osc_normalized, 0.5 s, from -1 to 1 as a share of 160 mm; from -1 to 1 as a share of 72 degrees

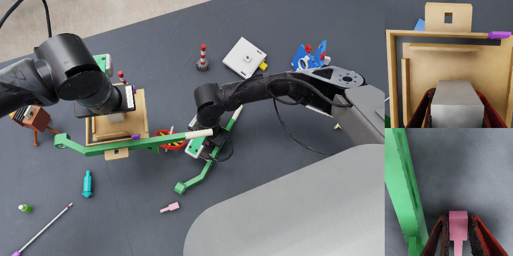R 428 -88 15, -4 -1 -100, 84 54 -4, 16. L 478 124 270, 24 -6 -97, -25 -97 0, 32. Camera 169 79 783, 37 -16 -91, -40 -92 0

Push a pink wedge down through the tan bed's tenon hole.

[-0.004, 0.002, 0.000, 0.000, 0.002, 0.003, 1.00, 0.000, 0.000, 0.000, 0.000, 0.000, 0.000, 1.00]
